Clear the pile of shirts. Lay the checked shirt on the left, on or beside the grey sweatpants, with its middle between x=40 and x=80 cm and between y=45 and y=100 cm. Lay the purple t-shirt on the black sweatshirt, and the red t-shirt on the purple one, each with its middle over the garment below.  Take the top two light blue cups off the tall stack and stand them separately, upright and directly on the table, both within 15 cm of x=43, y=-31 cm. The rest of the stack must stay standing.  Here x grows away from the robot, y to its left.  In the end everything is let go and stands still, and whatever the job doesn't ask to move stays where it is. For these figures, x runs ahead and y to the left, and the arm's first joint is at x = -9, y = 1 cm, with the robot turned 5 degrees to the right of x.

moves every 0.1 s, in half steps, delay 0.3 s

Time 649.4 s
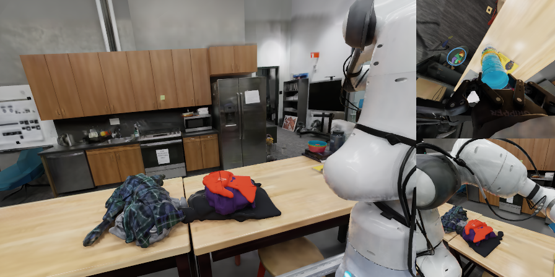C515 R691562439514598514431499573073e604470343

R500504496
R498504496
R498504496
R498504496
R498504496
R498504496
R498504496
R498504496
R498504496
R497504497
R497504497
R497502497
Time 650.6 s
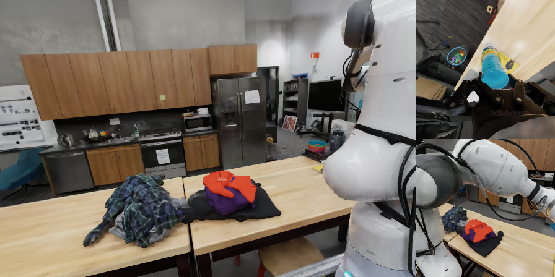C515 R691562439515598515431499573073e604470343

R497502497
R497502497
R497502497
R497502497
R497502497
R497486497
R497470497
R497446497
R497424497
R497386497
R497354499
R496340500
R493338499
R493364499
R493390499
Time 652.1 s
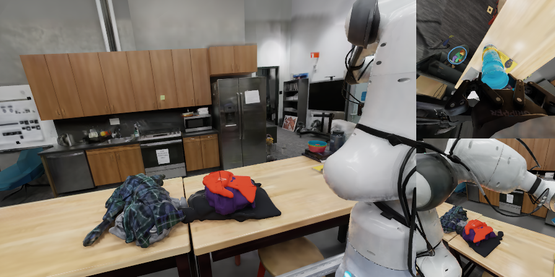C515 R692549439514598515430499572073e604469340

R493426499496506500490
R493452499495506498490
R493466499495506498490
R493470499495506498490
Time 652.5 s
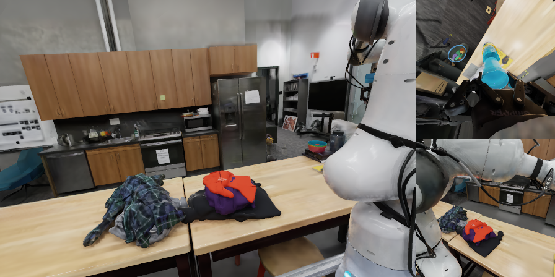C515 R692535439514598516430498571073e604469337

R493470499496506500490
R493470499496506500490
R496472500
R496480502
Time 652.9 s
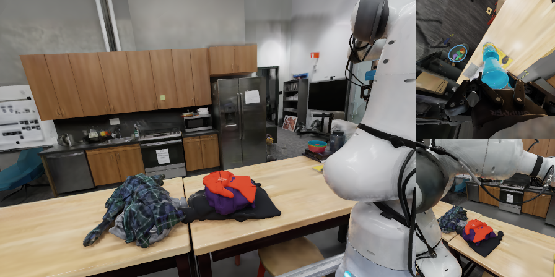C515 R692534439514598515430499571073e604469337

R498490501
hold
hold
R501504502
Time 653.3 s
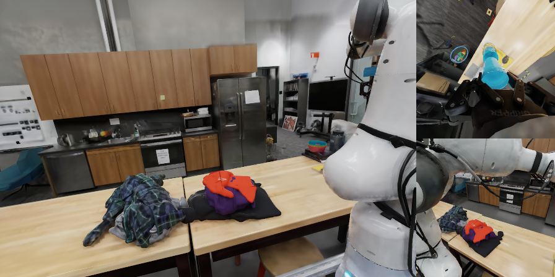C515 R691530439514598514432500573073e604469338

R503504501
hold
hold
hold
R484500508
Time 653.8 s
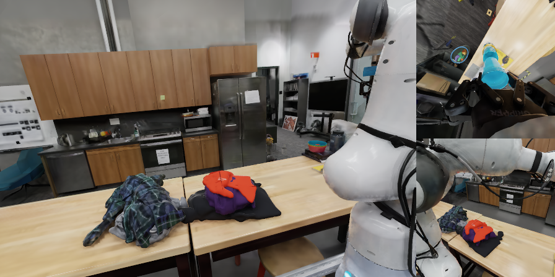C515 R691530439514598513432500573073e604469338

R467500515
R442500527
R423500533
R410502533
R403504529
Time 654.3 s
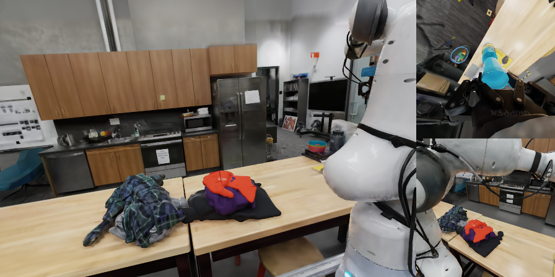C515 R688531441515598513432500573073e604469338

R403510525
R404516520
R407526519
R411534517
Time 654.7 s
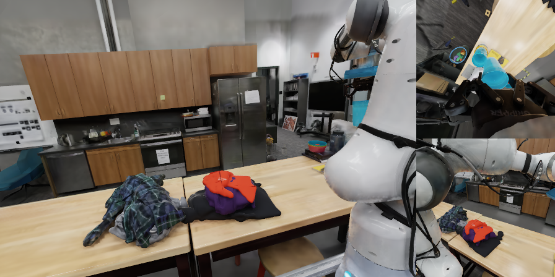C515 R676531449515598512432502573073e602469338

R416548519
R422558521506500499490
R439552515506500499490
R441556514507498501490
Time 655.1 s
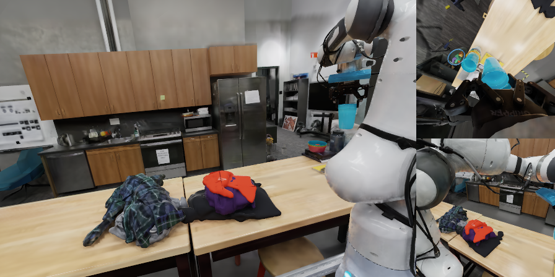C515 R663535453514598511432502573073e601468338

R442560513507498501490
R440568517507498501490
R450556512506500499490
R449558515
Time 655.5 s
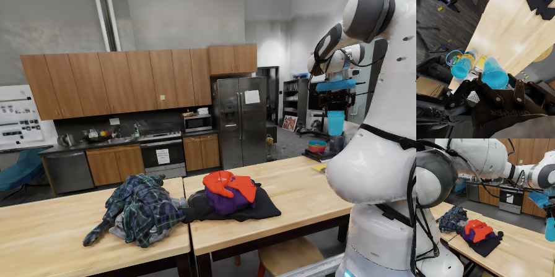C515 R655544457515598511432502573073e600468338

R447562520
R443570524
R456558518
R454562519
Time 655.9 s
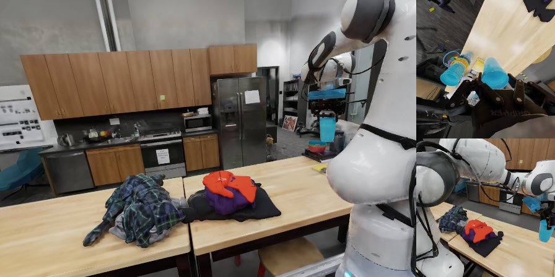C515 R647552459514598512432501573073e599468340

R453564522
R445570523
R456558518
R454560519
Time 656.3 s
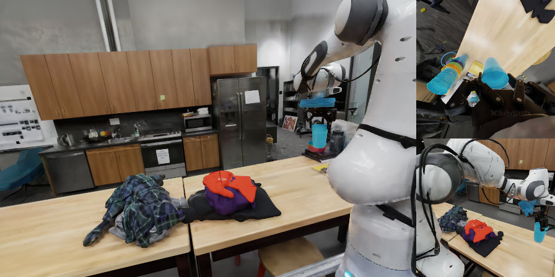C515 R640560462515598512432502573073e598469343

R451564523
R445570523
R454558519
R452562520
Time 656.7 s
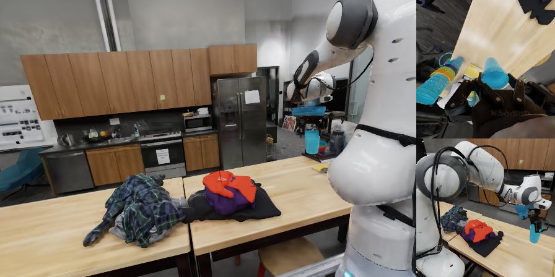C515 R632570466516598512432502573073e596470348

R448564522504500505490
R443572524504502505490
R452558520504502505490
R450562521504502505490
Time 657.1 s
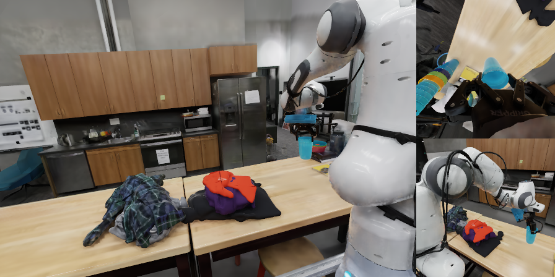C515 R625578469517598512431503572073e594471353

R447564523504502505490
R441570525505502506490
R452558520504502505490
R458566519504502505490
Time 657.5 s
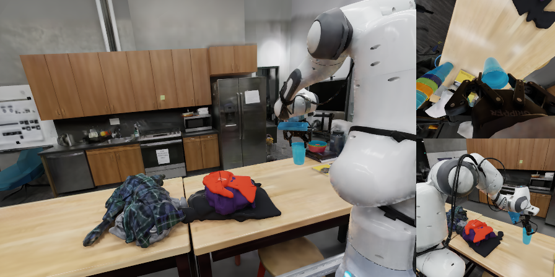C515 R618587472516598512431503572073e591473359

R465574519504502505490
R467582520504504505490
R474568516504504505490
R484566512503504503490
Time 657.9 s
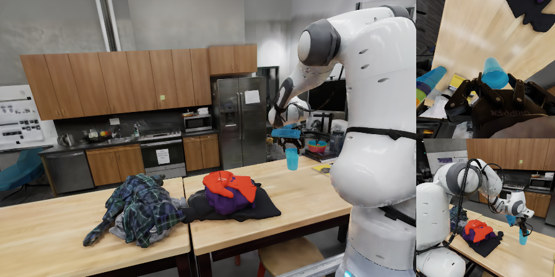C515 R611597475516598512430502572073e588476365

R492558510503502503490
R495552509506502504490
R497546508506502504490
R496534506504502505490
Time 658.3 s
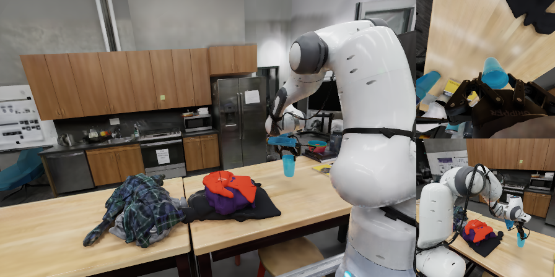C515 R608607476516598512431503572073e586480371

R497528503504502505490
R498522505504502505490
R500520504504502505490
R500518504504502505490
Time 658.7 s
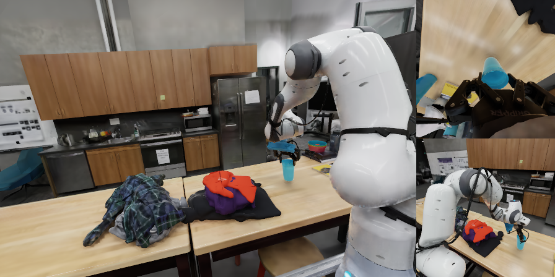C515 R608613476516598512431503572073e584482375

R500518504504502505490
R500520504504502505490
R500522504504502505490
R502516504504502505490
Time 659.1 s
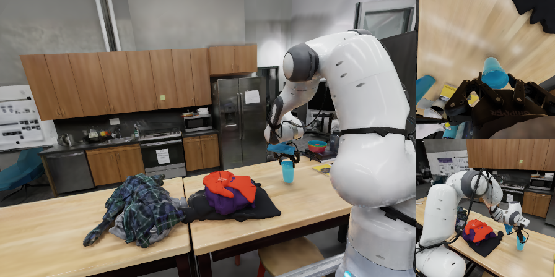C515 R608616476516598512431502572073e584484376

R502512504504502505490
R502510504
R502510504
R502510504503502505515
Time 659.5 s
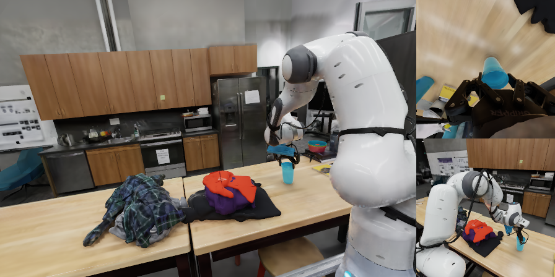C515 R607617477516598513431502572073e584484377

R501510502503502505515
R503510501502500504515
R503508501501498502509
hold
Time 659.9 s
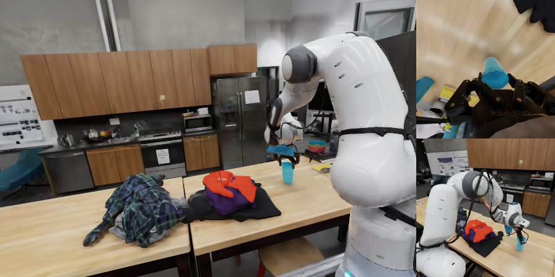C515 R607617477516598513432501573076e584484377

R500494500
R500492500
R499492498
R499492498
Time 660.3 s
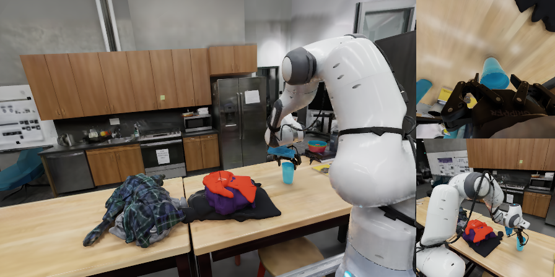C515 R608620477514598514432500573088e584485378

R498494496
R498494496
R498494496
R498494496
R499496494
R499498494
R499500494
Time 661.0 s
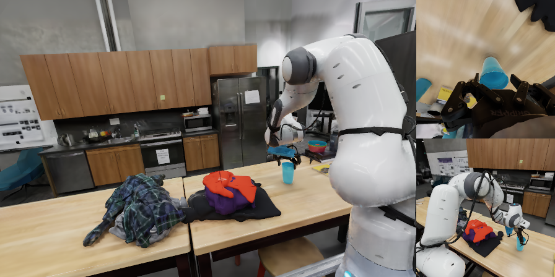C515 R608619478514598514432500573088e584485378

R498502492
R498502492
R499500494
R500500496
hold
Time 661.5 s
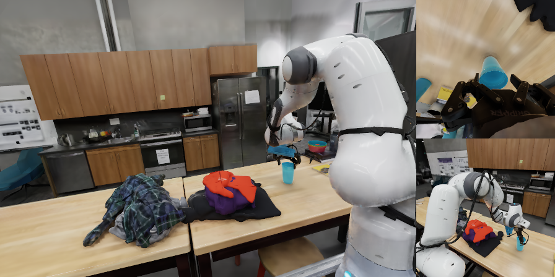C515 R608619478514598514432499573088e584485378

hold
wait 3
R500482500
R500462500
R509422496
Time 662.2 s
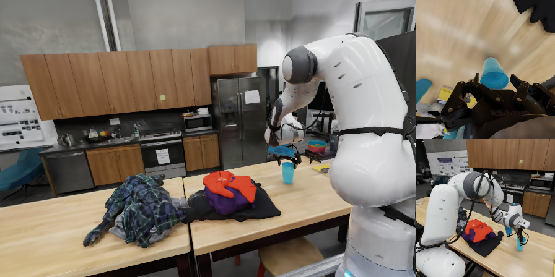C515 R608618477514598514432500573088e585484377

R518390492
R546372476
R566368463
R586376447
R597388438
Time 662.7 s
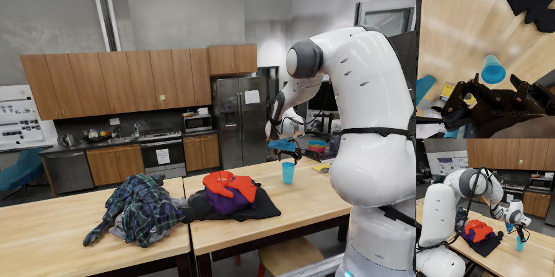C515 R609609477513598513432499573088e586481372

R600396436
R602398435
R603398437
R602396440
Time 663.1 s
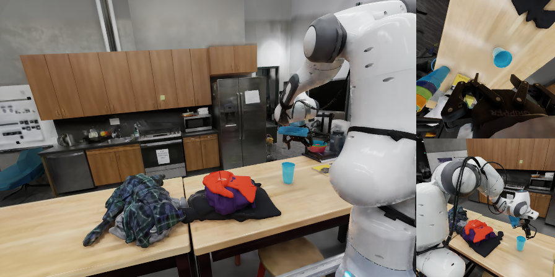C515 R623588469513598513432499573088e592473357

R601398442
R600400445
R593412453
R586424462
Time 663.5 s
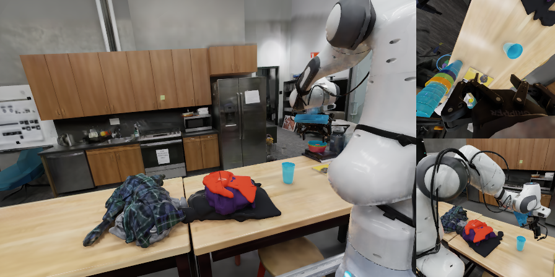C515 R638573460512598513432499573088e598469344

R582436469501500493500
R582444473501500493500
R585450474499500494500
R590452471499502494500
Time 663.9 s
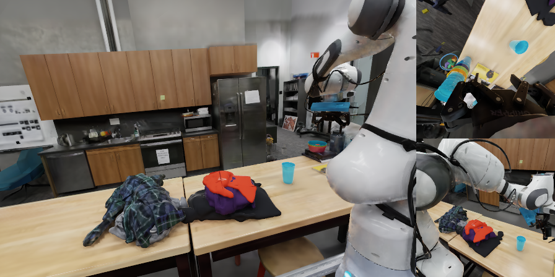C515 R650561451511598514431497573088e601468334

R594456470498502492500
R596460469498502492500
R596466469498502492500
R594470470499502494500
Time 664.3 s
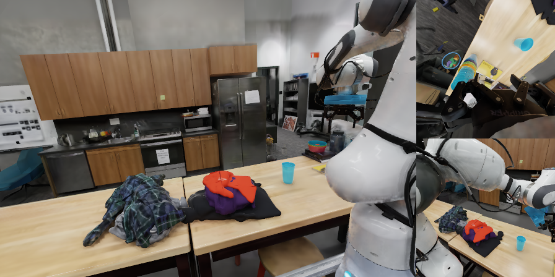C515 R660555445511598514431497573088e602468330

R573476482499502494500
R566480485499502494500
R558484491499502494500
R556486492
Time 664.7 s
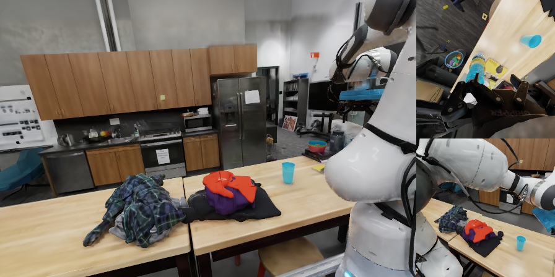C515 R670552439512598514431498573088e603468328

R552486494
R546486499
R541488503
R539488504
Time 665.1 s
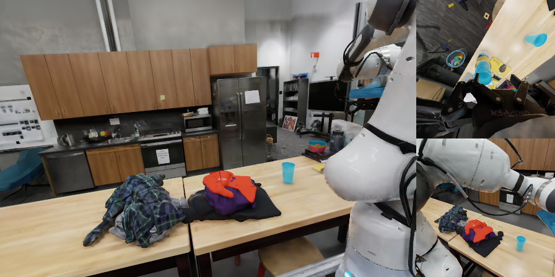C515 R677551435512598514431498572088e604468327

R539490504
R539490504
R540490506
R538490507
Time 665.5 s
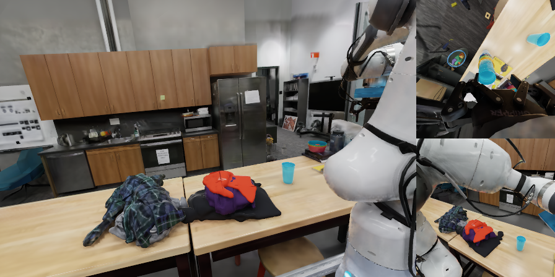C515 R680551434512598514431498572088e604468327

R534490511
R530492513
R528492513
R526492514
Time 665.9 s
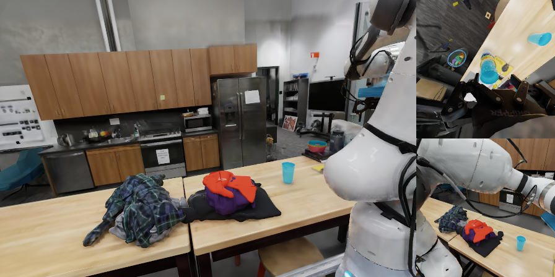C515 R682551432512598514431498572088e604468327

R526492514
R526492514
R524494513
R518498511
R511500506
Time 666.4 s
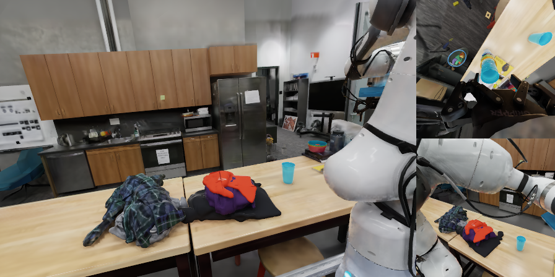C515 R683550433513598514431498572088e604468328

R505500502
hold
hold
R497498497
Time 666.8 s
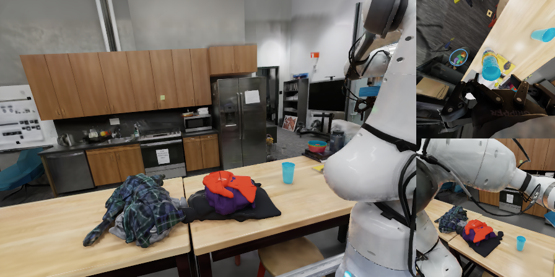C515 R685550434515598513432500573088e604468331

R495498498
R495498498
R495498498
R495498498
R495498498
R495498498
R495500498
R495502498
R494518496
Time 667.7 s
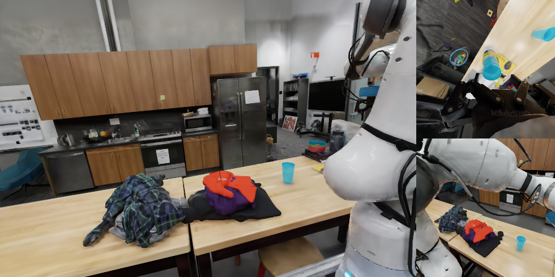C515 R686550434515598513432500573088e604468331

R491534495
R491554495
R494568496
R499574498
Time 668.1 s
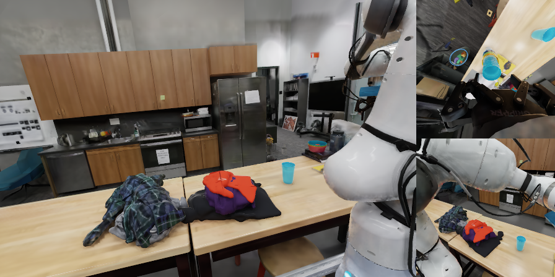C515 R685551433514598513432500573088e604468330

R504576500
R509556505
R522542514
R531528525
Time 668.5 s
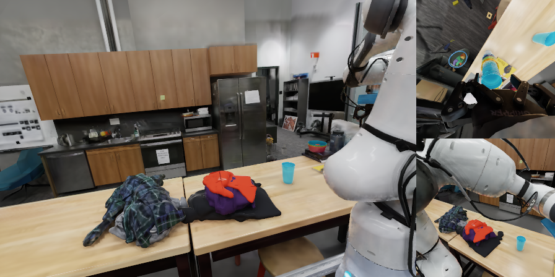C515 R683560432513598513431499573088e604468331

R533520524
R538514529
R539508533501500493500
R542504533501500493500
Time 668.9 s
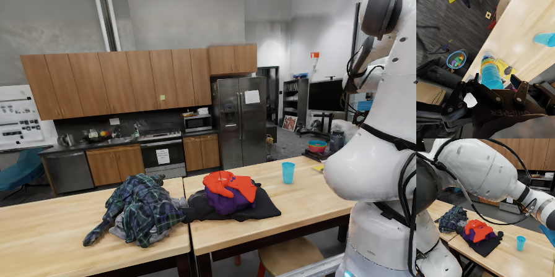C515 R683565432512598514431498573088e604468333

R538504531499500494500
R538504529499502494500
R536504530499502494500
R536504530499500494500
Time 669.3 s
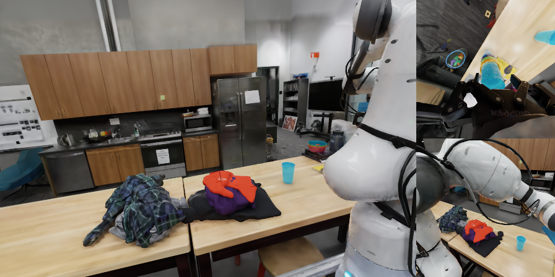C515 R685566435512598515431497573088e604469337

R535504528499500494500
R532504522497500495500
R528504518497502493500
R525502515497502493500
